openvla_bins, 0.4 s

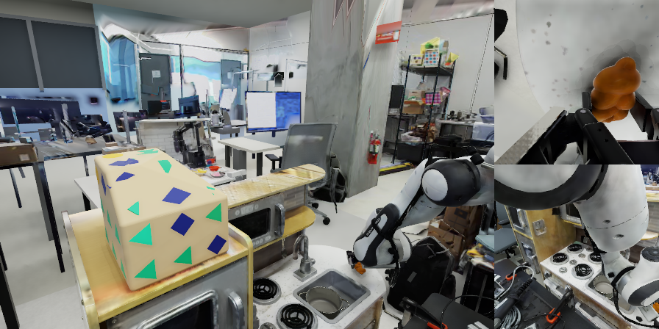R 469 429 1150, -2 77 64, -100 0 -3, 40. Camera 737, 0 -96 -27

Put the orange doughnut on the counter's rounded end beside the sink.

128 128 128 129 127 128 187
